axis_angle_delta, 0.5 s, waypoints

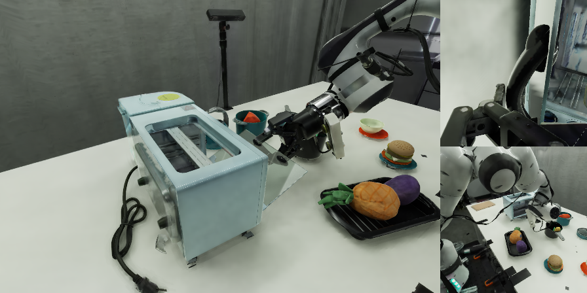R 657 153 97, 27 85 -46, 3 47 88, 83. Camera 283 560 445, 70 -50 -52, -59 -81 -2

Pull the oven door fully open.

position: -0.8 -1.2 -4.5; rotation: -0.98 0.21 0.06 12.4; gripper: 8.3
